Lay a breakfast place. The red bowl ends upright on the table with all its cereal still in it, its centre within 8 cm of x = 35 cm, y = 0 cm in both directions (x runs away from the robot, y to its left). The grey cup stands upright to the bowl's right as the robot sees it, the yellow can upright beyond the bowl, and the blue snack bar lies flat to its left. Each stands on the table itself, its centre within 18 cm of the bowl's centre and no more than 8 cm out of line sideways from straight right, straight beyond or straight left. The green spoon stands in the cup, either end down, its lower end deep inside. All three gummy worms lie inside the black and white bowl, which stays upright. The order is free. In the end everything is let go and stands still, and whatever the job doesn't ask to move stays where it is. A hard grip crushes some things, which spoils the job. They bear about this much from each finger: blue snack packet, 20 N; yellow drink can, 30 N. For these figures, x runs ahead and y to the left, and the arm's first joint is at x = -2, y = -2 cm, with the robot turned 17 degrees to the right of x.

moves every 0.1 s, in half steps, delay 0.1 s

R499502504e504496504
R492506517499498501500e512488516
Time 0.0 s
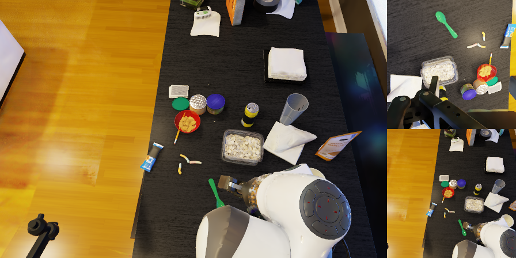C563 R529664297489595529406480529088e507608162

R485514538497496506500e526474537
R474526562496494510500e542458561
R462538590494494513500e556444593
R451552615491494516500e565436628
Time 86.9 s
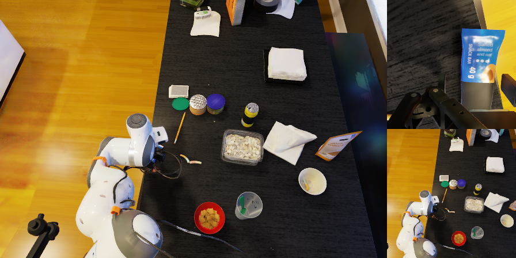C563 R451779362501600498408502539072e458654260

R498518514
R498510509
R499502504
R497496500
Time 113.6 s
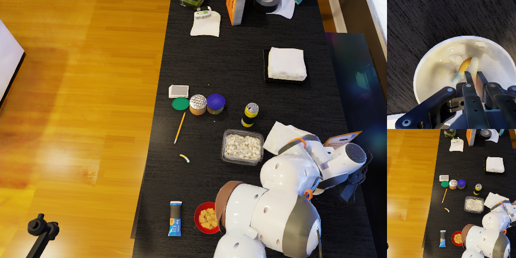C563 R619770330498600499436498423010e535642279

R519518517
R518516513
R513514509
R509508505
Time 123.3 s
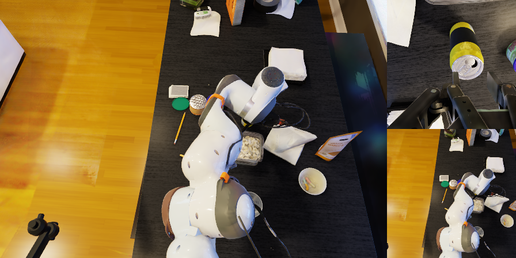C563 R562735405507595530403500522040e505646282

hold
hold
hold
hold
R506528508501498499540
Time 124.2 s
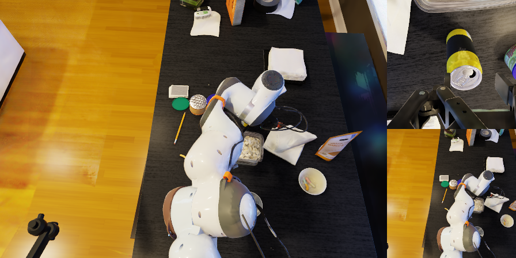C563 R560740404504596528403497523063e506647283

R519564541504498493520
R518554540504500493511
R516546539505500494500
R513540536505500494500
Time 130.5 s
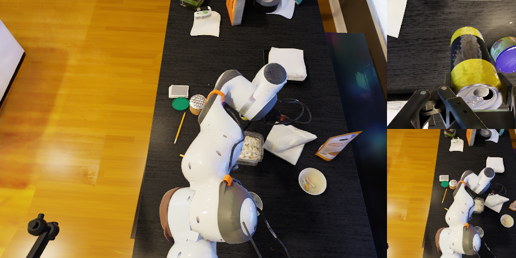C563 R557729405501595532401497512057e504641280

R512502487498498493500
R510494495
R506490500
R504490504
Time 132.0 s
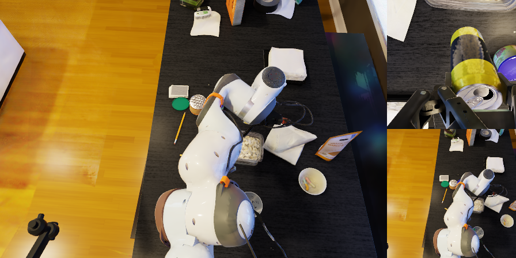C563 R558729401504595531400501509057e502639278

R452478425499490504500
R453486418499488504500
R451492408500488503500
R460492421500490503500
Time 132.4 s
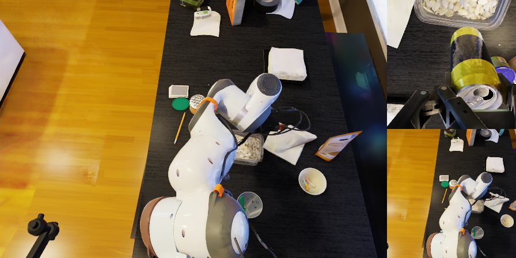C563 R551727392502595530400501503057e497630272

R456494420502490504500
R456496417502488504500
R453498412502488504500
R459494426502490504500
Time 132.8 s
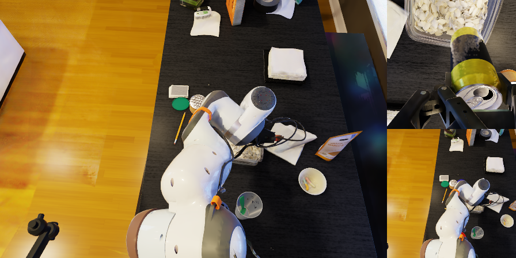C563 R544728380500596530400501497057e494621264

R456492426503490503500
R458490424503490503500
R454492419503488503500
R462490431504490504500
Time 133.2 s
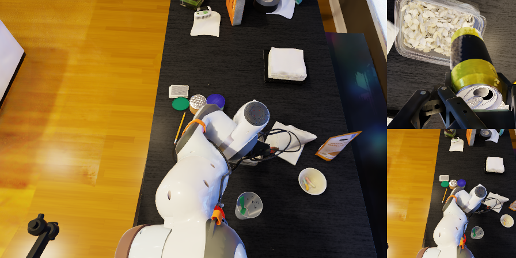C563 R537730368499596529400502491057e493615256

R462490431504490504500
R461488430504490504500
R458490424504488504500
R464486438504490504500
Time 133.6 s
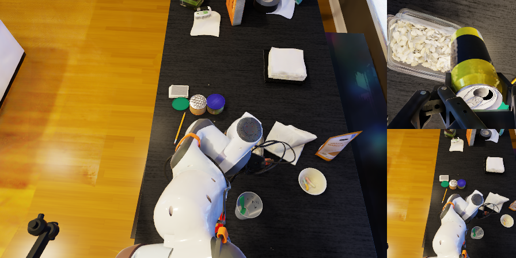C563 R531732357498596528401502485057e494609248

R461490438505490507500
R463494437506490505500
R461498433506490505500
R469494445506492505500
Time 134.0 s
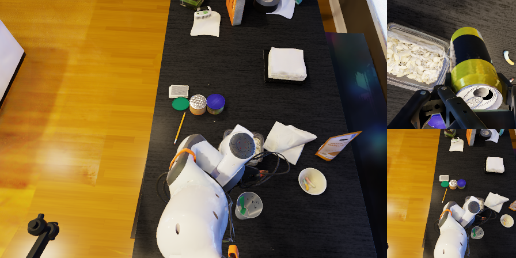C563 R524735346496596528402502479057e496604241

R469502448506492505500
R469510451506492505500
R467520447506490505500
R471514463507494507500
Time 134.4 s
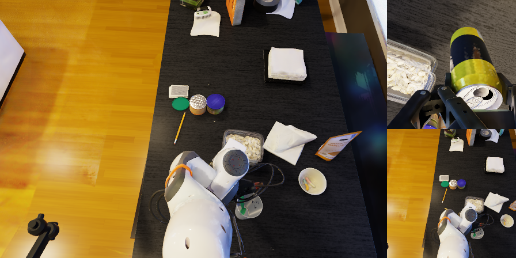C563 R519739335494596527404502472057e500601237

R477524477507496507500
R487530491509496505500
R496536502507498504500
R505536507506498503500
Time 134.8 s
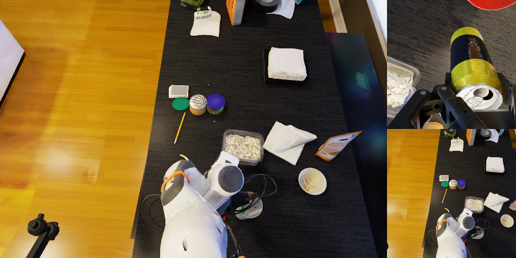C563 R513745327490596527406499466057e500601236

R509534514
R511528521504502498500
R510524531506504500500
R510520536506504500500
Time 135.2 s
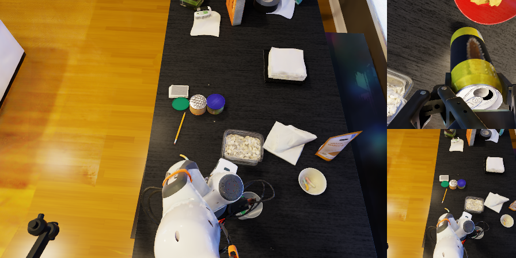C563 R512751323488596526407499463057e498603239

R511518539506506500500
R511518539506506500500
R511518539504506501500
R509518538506506503500
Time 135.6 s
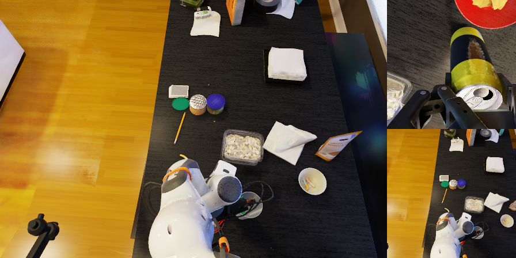C563 R512753323489596526407500462057e496604241

R508512539506508503500
R506508538506508503500
R506504538504506504500
R506504535504506504500
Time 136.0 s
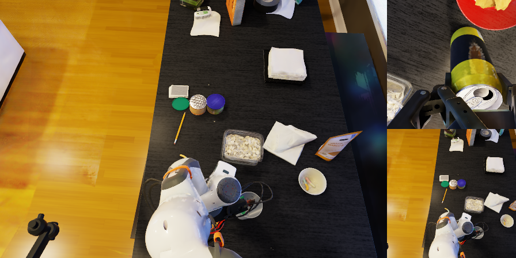C563 R513755323490596527407501462057e494606243

R506504535504506504500
R506504535504508504500
R505504531503506503500
R503504521
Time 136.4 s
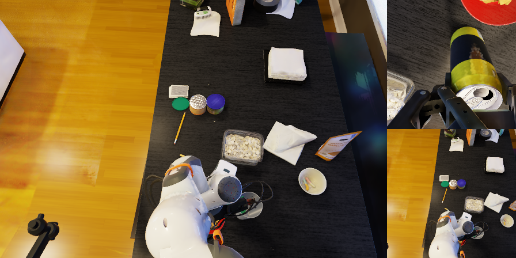C563 R513755326490595528407500464057e494606244

R501504511
hold
R498504496
R498504493
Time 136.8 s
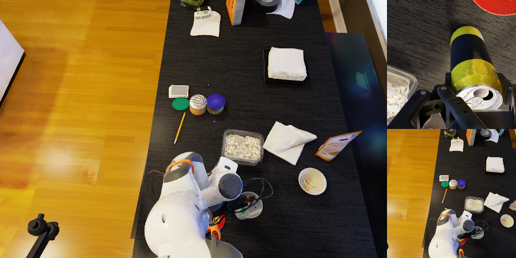C563 R514755329489595530406500465057e493608246

R498504493
R498502493499500501520
R498502493499500501520
R498500493499500501519
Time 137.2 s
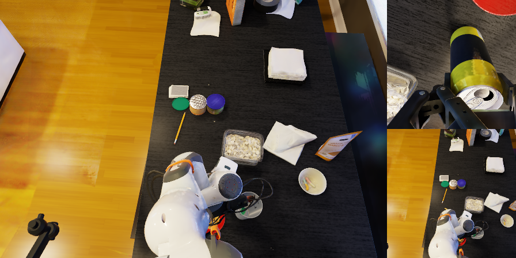C563 R513755329489595529406500465059e493608246

R501494496500500500510
R505448488
R510406477
R496386496499494499500
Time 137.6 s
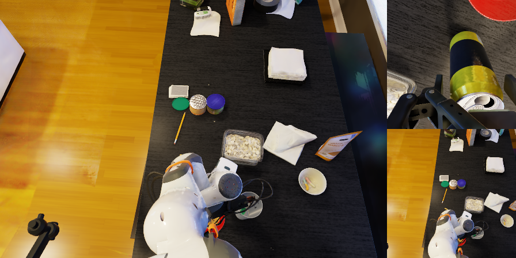C563 R514757327490596528407500464078e492608246

R476392503499492501500
R449394524496486502500
R438436539492484500500
R434472553490482499500
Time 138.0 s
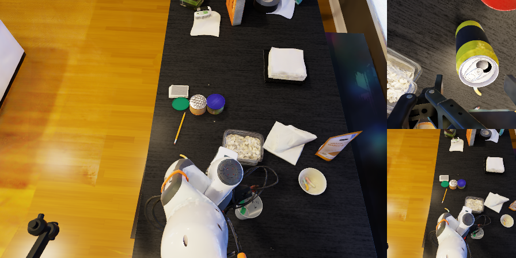C563 R514743330492597523409503458078e500602237

R437502567489482498500
R458512562491486492500
R467528567491486489500
R467538573489484488500
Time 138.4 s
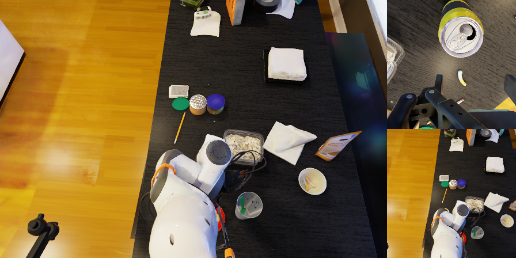C563 R504741336489598518413499450078e497603238

R462542581488482489500
R470534572492484491500
R470536575492484491500
R469540577492482491500
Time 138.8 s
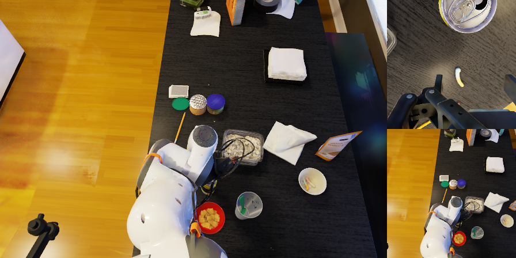C563 R498748345493599510418500442078e486612248

R463540580491480492500
R469532574494484492500
R477532565495484493500
R482528556495486493500
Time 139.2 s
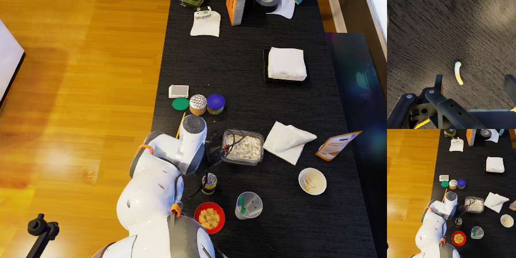C563 R493756353495600505423499436078e480621256

R486524549495488493500
R488516543497490495500
R491510540497490495500
R493504534498490496500
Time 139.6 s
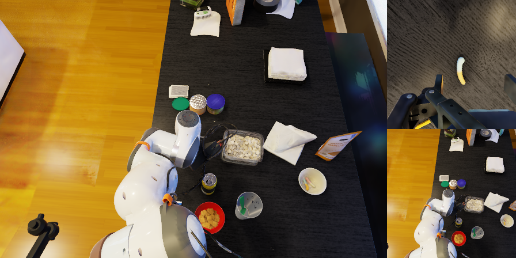C563 R490762357497600501427498432078e478629261

R493498532500492494500
R496496529500492494500
R494494527500492494500
R496494526500492494500
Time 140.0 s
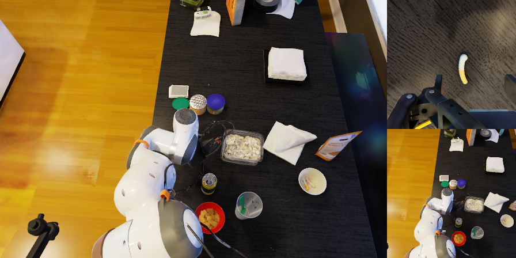C563 R489765359498600500428498430078e477632263

R497490524501494496500
R501484520501496496500
R502480518
R502478515
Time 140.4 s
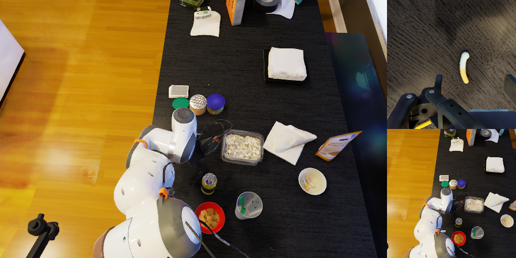C563 R488767361498600499430498429078e476635265

R502476515
R502476513
R501478511
R500482506
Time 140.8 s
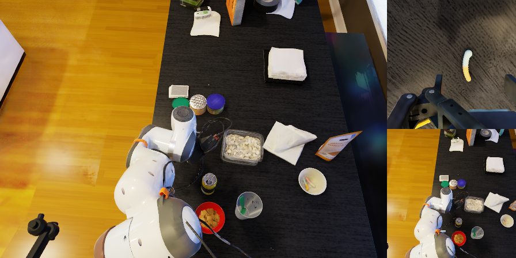C563 R489766362500600499431499428078e476635265

R500486500
R498490496
R500492494
R500494494
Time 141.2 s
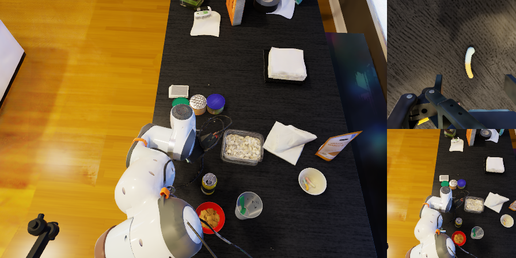C563 R489765363500600500431500428078e477635265

R501498493
R503500494
R503502494
R501500496
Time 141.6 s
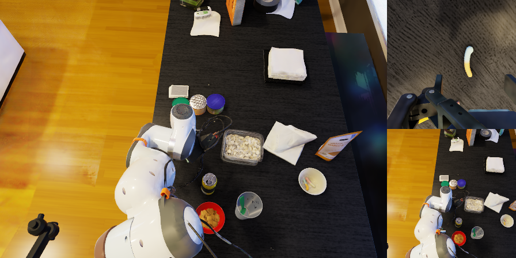C563 R489764363500600499430499428078e477634265

hold
hold
hold
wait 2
R497528503500494500460
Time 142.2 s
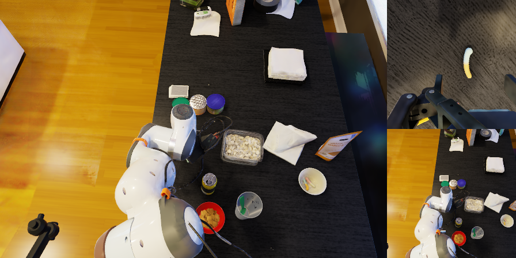C563 R489764363500600499430499428078e477634265

R496548504500492500460
R495564506500488500460
R498570511503488500469
R502568518504490498478
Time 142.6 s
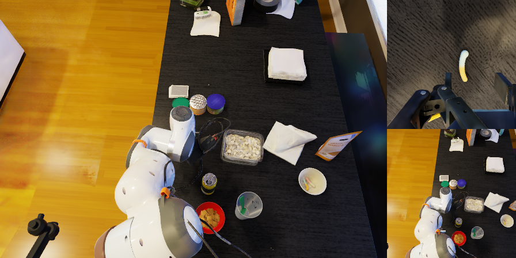C563 R488767361500600497432498427053e477635265

R504562525506492500487
R502554528506494503500
R500548530506496503500
R497544530504498504500
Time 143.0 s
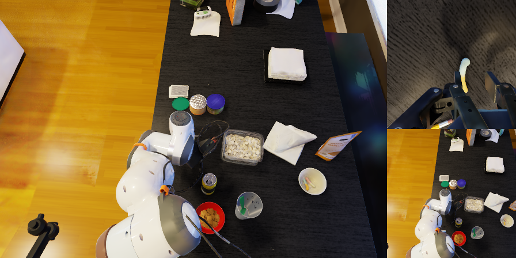C563 R488773360501600497434499425035e476638267

R497544530504498504500
R496544529506498505500
R497544527507498504500
R497538527507498504500
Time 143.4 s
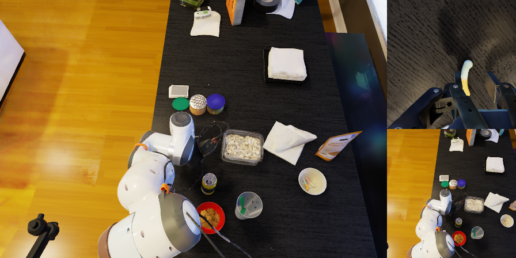C563 R488776360502600497434499425035e476640268

R496532526507498504500
R496528526506498505500
R496526526506498505500
R496524526504496504500
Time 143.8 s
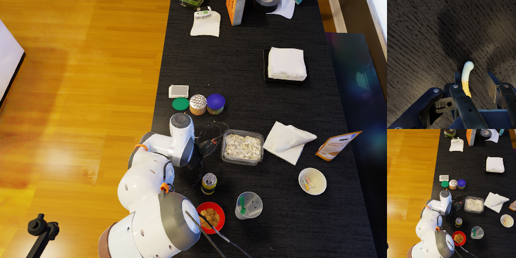C563 R488778360502600497434499425035e476641269

R497524524504496504500
R500524521
R499518516
R499510510
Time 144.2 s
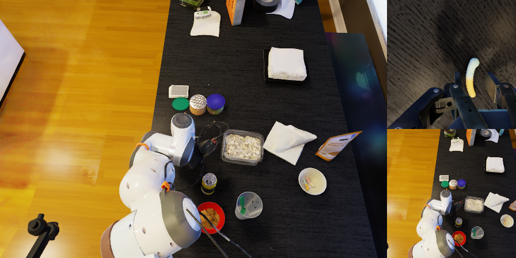C563 R488779362500600499434499425035e476643270

R499502504
R497496500
R499494499
R498496496
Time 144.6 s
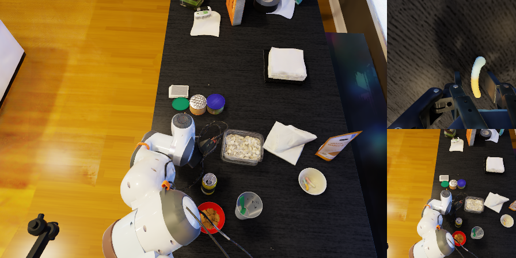C563 R488781364500600499435500424035e476645271

R500496494
R500496494
R500496494
R500496494
R500496494
R500496494
R500496494
R500496494
R500496494
R500496494
R498496496
R500496497
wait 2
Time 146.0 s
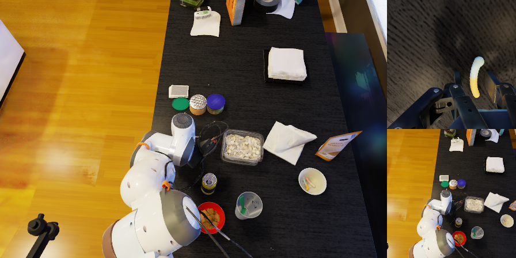C563 R488781364500600499435499424035e476645271

hold
hold
hold
R500500500500500500464
R500500500500500500464
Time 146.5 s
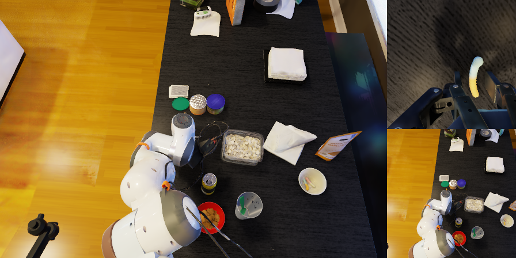C563 R488781363500600499435499424034e476644271

R500500500500500500467
R500498500500500500476
R500498500500500500485
R500498500500500500486
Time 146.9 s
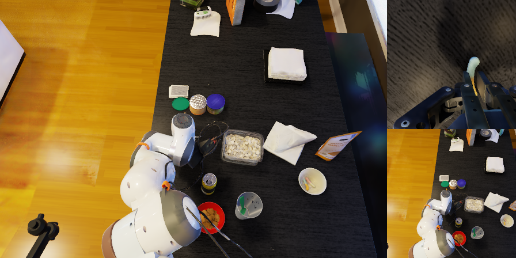C563 R488781363500600499435499424014e476644271

R500484500500500500487
R500470500500500500487
R514428496
R529390491
R564376479
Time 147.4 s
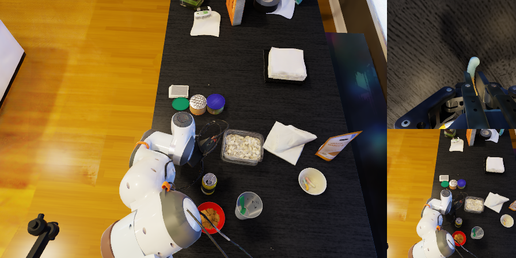C563 R488776365499600501434500424012e477641269

R590378468
R604410459
R604440456
R598462459
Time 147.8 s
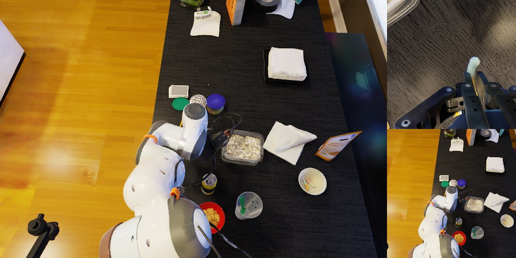C563 R498761363500600502434501425012e480631265

R569478471
R570486476
R575488479
R588488480
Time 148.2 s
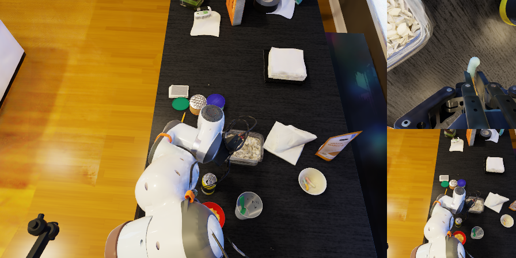C563 R511757358499600500434499425012e485626263

R573486487
R577486489
R582488490
R591490488
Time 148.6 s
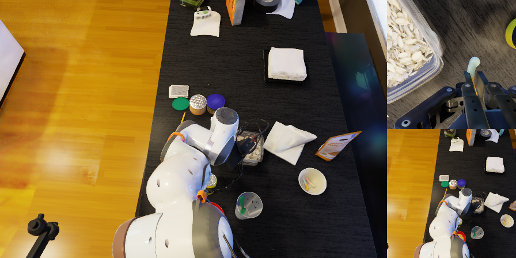C563 R523757354499600499434498425012e489624264

R575490494
R579490493
R582490493
R592490491503496497490
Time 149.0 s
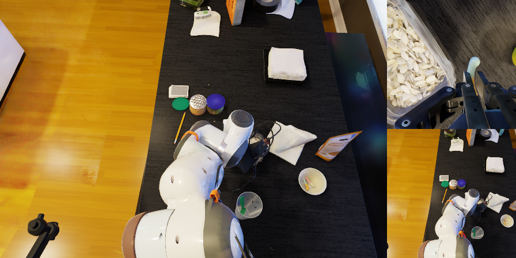C563 R534757351498600498434498425012e493623265

R576490496
R579490496
R582490495
R593490492
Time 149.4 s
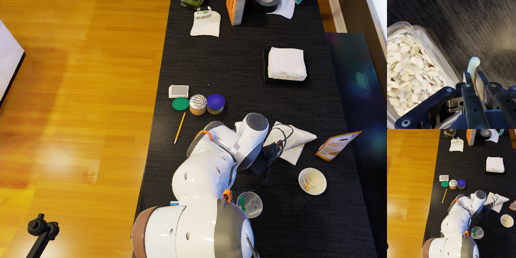C563 R545757349499600498435497424012e498623267

R578490497
R582490495
R585490495
R593492495
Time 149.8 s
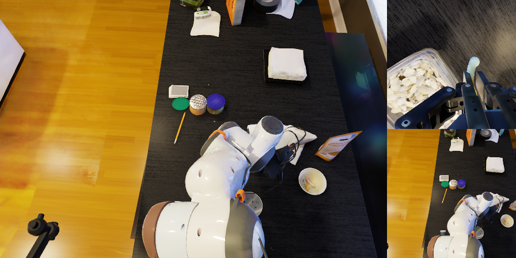C563 R555757346499600498435498424012e502623268

R576492499
R581492500
R585492501
R596492500
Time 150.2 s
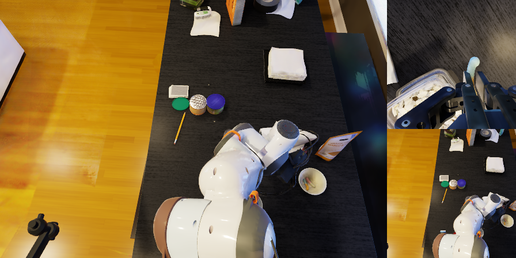C563 R567757342499600498435498424012e507623269

R581494505
R587496505
R590498505
R598500502
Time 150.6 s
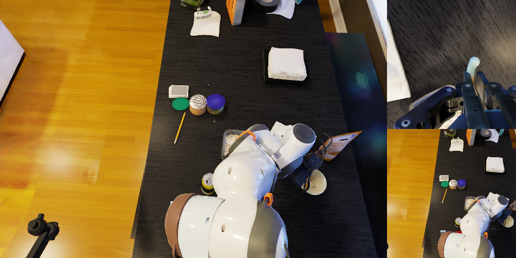C563 R578755340499600499435499424012e512623269

R581504505
R585508504
R588510504
R598512502
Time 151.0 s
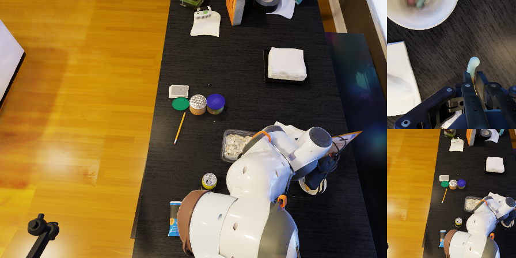C563 R590755337499600500435500424012e517624270

R581512505
R584514505500496500490
R587516505
R595520505
